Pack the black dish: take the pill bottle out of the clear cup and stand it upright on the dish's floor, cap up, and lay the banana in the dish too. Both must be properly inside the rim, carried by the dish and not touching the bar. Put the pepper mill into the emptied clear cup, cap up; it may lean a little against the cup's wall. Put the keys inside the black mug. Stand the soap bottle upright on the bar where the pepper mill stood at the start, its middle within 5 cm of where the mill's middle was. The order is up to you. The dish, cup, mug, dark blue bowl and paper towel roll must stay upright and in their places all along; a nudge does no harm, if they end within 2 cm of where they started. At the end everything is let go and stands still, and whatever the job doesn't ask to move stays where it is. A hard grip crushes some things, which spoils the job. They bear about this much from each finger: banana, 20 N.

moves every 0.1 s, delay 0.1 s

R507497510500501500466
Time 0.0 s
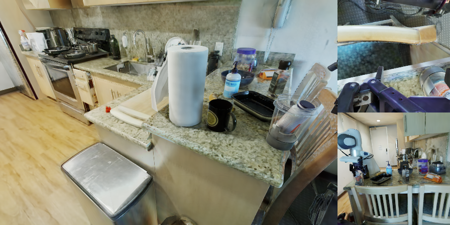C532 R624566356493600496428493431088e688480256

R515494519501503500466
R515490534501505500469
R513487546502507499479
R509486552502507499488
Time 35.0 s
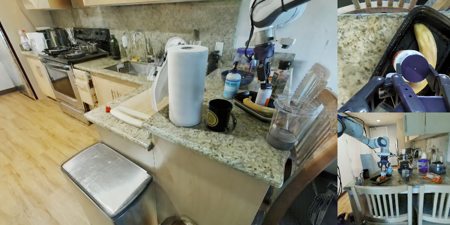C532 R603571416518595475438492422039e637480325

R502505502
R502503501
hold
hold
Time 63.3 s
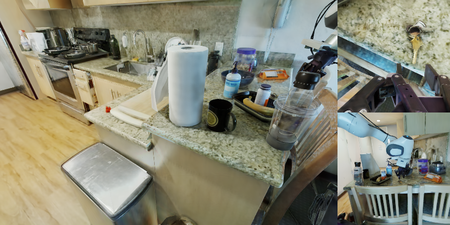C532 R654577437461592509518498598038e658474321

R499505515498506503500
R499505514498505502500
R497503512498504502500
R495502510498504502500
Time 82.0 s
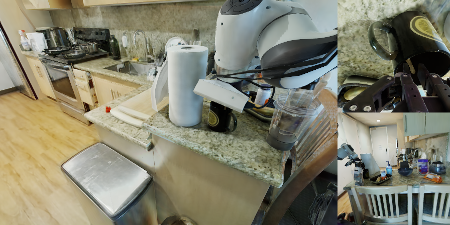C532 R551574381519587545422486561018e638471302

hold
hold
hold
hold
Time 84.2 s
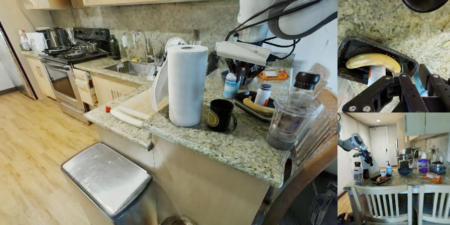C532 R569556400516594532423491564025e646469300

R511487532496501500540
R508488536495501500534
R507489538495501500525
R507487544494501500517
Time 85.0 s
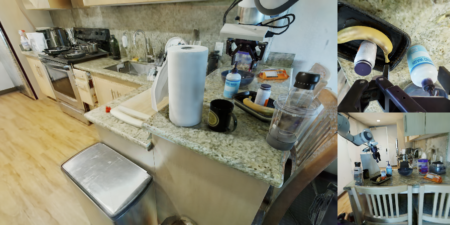C532 R575549420514596524424495565072e642473311

R505490538495501500500
R506490538496501500500
R505491536496501500500
R505491535496501501500
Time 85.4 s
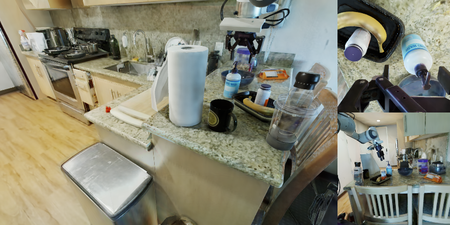C532 R577546431513597519424497565072e638477319

R505492532496501501500
R505493528496501500500
R504494523497501500500
R503495520
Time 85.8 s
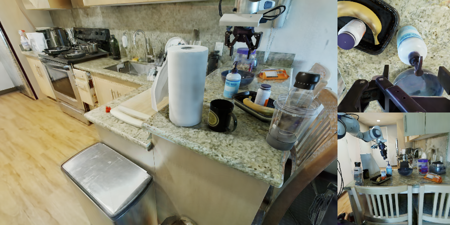C532 R579544438512598516424499565072e636481326

R503496517498501500500
R504496515
R505496514498501500500
R505496514
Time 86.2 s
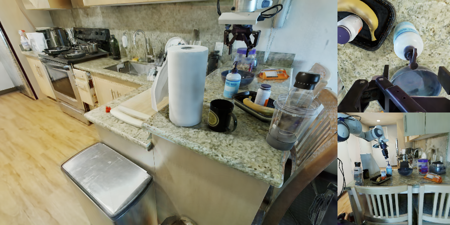C532 R579543443512598515424500565072e634484331

R506496514498501500500
R505497511
R505498508
R504498506
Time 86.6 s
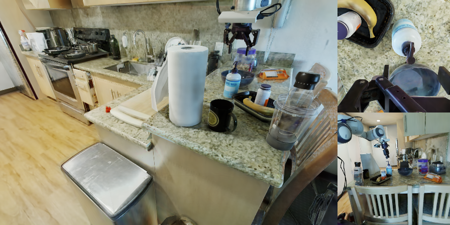C532 R579542445512598514424500565072e633486333

R504498504
R504498503
R505498503
R504499503
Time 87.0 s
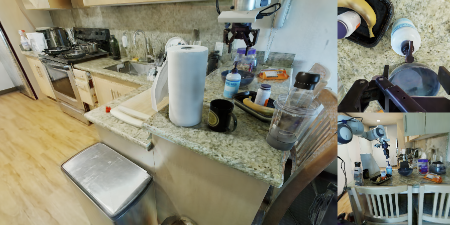C532 R579542446512598513424500565072e632487334

R503499502
hold
hold
hold
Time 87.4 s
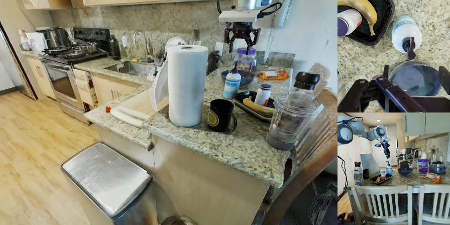C532 R580542446512598513425501566072e633487335

hold
hold
hold
hold
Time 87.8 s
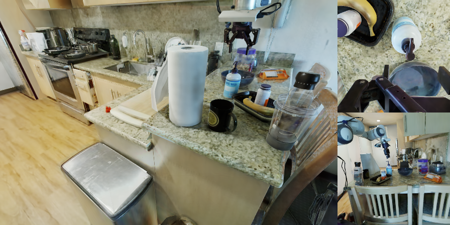C532 R580542446512598513424501566072e633487335

hold
R500511498
R499521497
R499530497
R498535498
R499534499
R500531498
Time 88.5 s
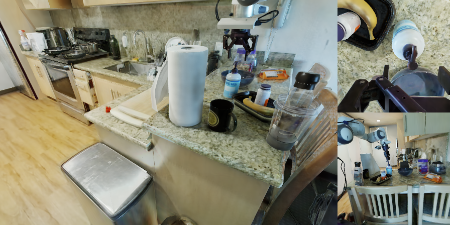C532 R580549446513599511424502565072e633487335

R500527498502502501500
R501524499502502501500
R501520499502503501500
R501517499502503501500
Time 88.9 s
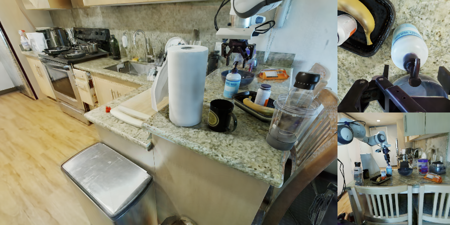C532 R579557446513599511423503564072e633487335

R501513499502503501500
R501511499503503501500
R501508500503503501500
R501506500503503501500
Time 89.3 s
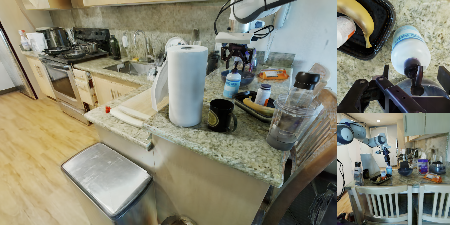C532 R579561445512599511423503564072e633487335

R501503499502502501500
R502502499502502501500
R502502499502502501500
R501502499502502501500
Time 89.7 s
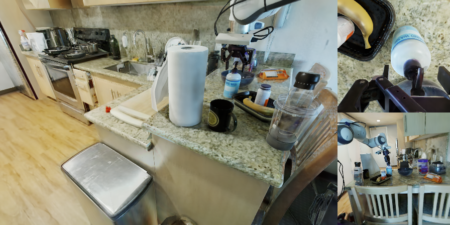C532 R579562446512599511423502564072e633487335

R502501498502502501460
R502500497501502500460
R502498497501501500460
R501498498501500500460
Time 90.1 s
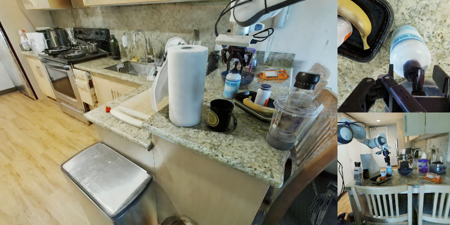C532 R579562446512599512425501566055e633487334

R500498498501500500460
R499500499500500499460
R499500500500500499467
R499501500500500499473
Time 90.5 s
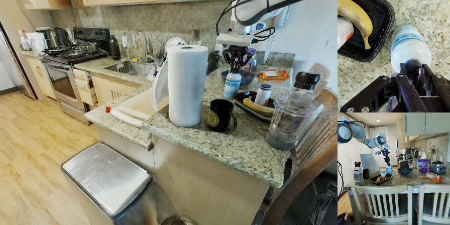C532 R580562445511598513425500566028e634486333

R500501501500500499473
R500501501500500500474
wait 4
R500494501
R500488501
R500479505
R500471509
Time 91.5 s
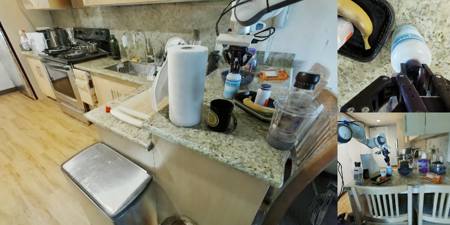C532 R580562445512598513425500566027e633486333

R504462514
R508457519
R507467517
R503478513
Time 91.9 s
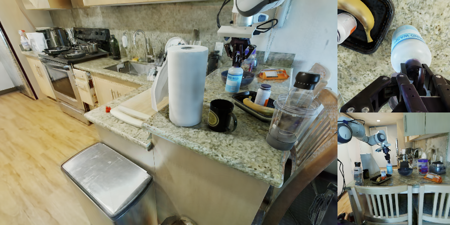C532 R581553447512598513426500567027e633486333

R500488510499497500490
R498493507498497500490
R498493506498497500490
R498492506499497501490
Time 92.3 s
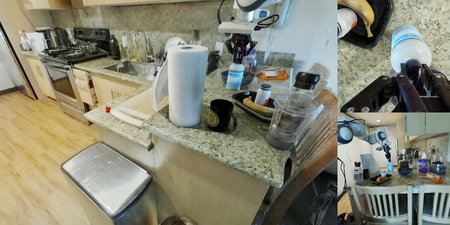C532 R582551448513598513426501568027e633487335

R498491505
R499492504
R500495502
R500498501
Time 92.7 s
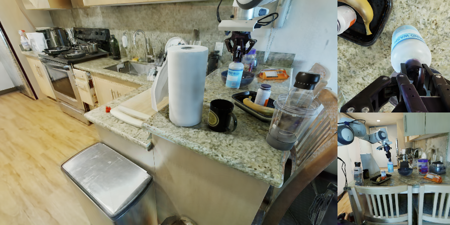C532 R582549450512598513425501566027e632488336

hold
hold
R500501499
hold
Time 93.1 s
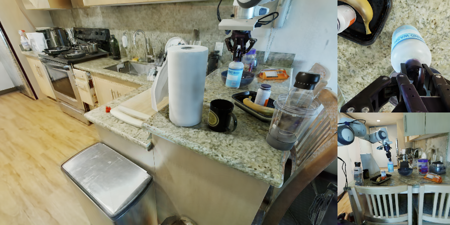C532 R582549450512598513425500566027e633488336

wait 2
R512493497
R524486496
R537483493
R547483489
R552486484
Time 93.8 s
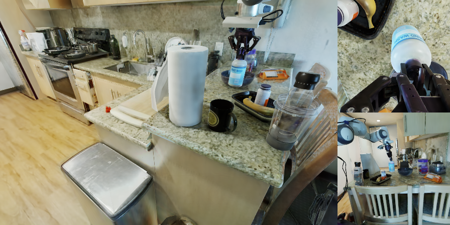C532 R587546451511598513425500566027e635487336

R540491484
R540498486
R540503489
R546507493
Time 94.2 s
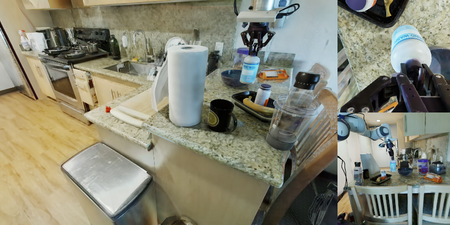C532 R601543449512599512425501566027e640482331

R538506494
R539507497
R539508499
R543510502
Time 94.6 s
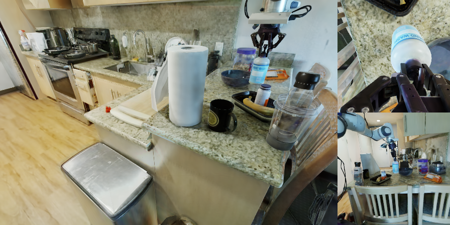C532 R612545450512599511425502566027e644480329

R535509501
R536509503
R537510504
R539511505
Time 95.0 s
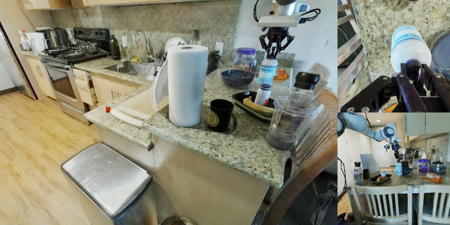C532 R624548452512599511425502567027e647479329

R543512506
R543513507
R533511505
R528512504
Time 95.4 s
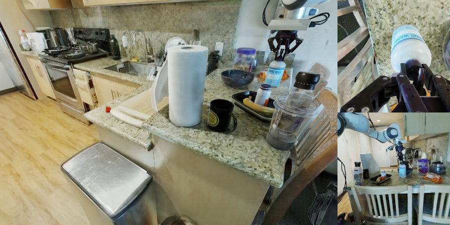C532 R636551455512599511425502567027e649479329

R522513503
R519514503
R513516502
R507517501
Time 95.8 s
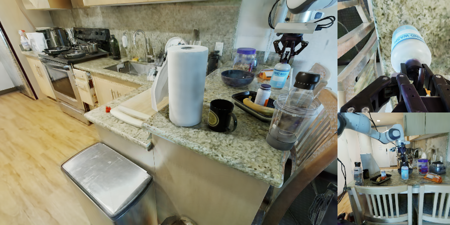C532 R644555457512599511425501566027e651479330

R503516501
R501515500
R501512500
R501511500
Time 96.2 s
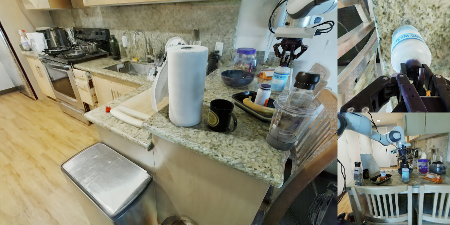C532 R644558457512599511425501566027e651479330

R501511500
R501511500
R501509500
R501506500
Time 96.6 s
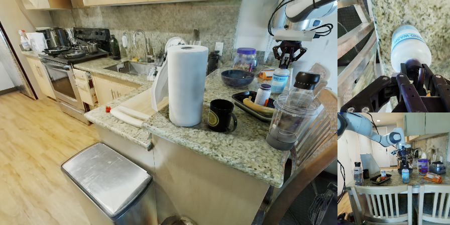C532 R644561457512599511425501566027e651479330

R501504500
R501503500
R501502499
R501502497
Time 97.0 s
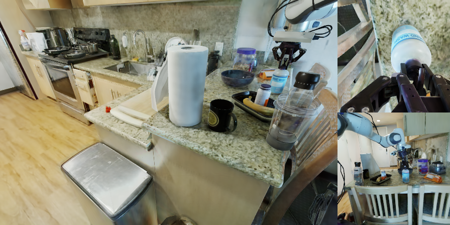C532 R644561457512599512425500566027e651479331

R501502496
R500502496
R500502497
R500502497
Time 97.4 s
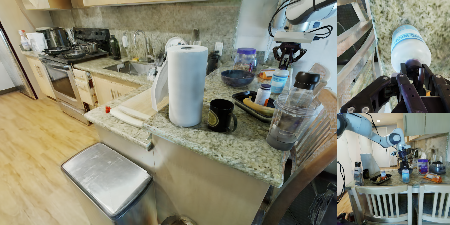C532 R644561457511598514425500566027e651479330

R500502497
R500502498
R500502498
R500502499
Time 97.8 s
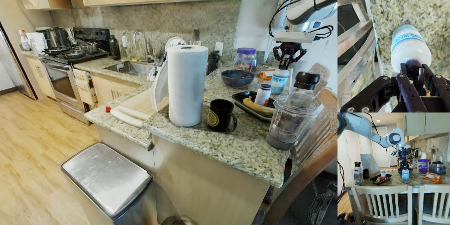C532 R644561457511598514425500566027e651479329

R500502499
R500502499
R500502499
R500502499
R500502499
R500502499
R500502499
R500502499
R500502499
hold
R500502499499500500540
R500502499499500500540
R500502499499500500540
R500498503501500499535
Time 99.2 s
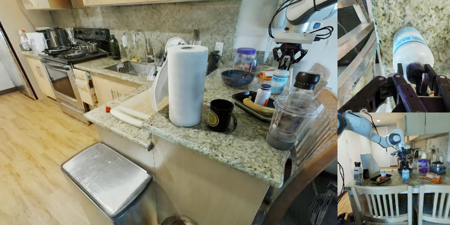C532 R644563456511599512425501566040e651479329

R500495505501500500526
R500494506502500500518
R500494506502500500509
R500494505
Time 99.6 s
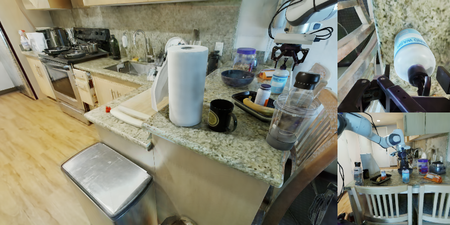C532 R644563455511599511425501566070e651479330

R500495505
R500497503
R501499502
hold
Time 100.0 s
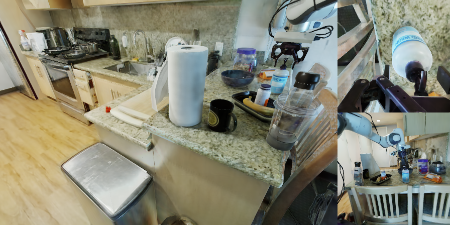C532 R644562456511599513425500566071e651479330

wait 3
R500489500
R499478499
R498463497
R498452493
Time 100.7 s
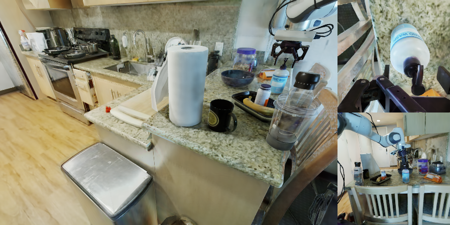C532 R644559458511598514425499566071e651479329

R500453486
R503458480
R507468473
R510474469
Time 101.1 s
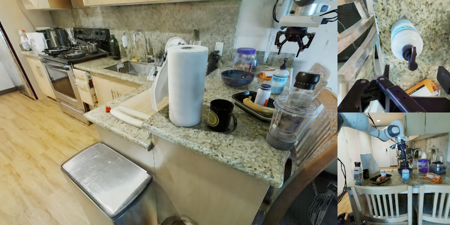C532 R644546456511598515425498566071e652477326

R509484473497499499500
R506493478497499498500
R503499483498499498500
R502503487
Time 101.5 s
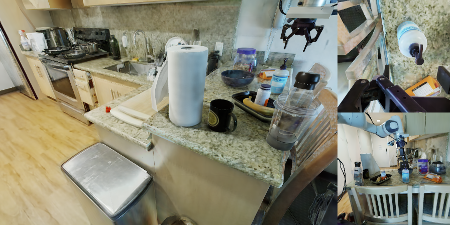C532 R646540452510598515425498566071e653475322

R502503489
R503501490
R502499491
R502498493
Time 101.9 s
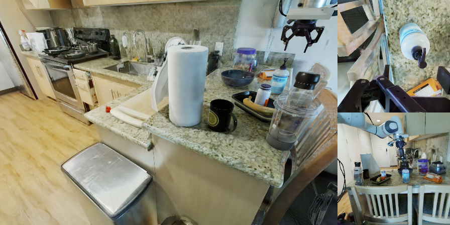C532 R646541450511598514424500566071e653475321

R501499495
R501500498
hold
hold
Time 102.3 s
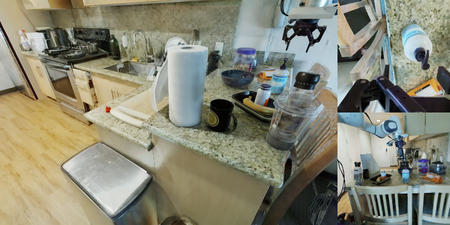C532 R647540448512598513424500565071e653474320

hold
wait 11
R500498502
R500498501
hold
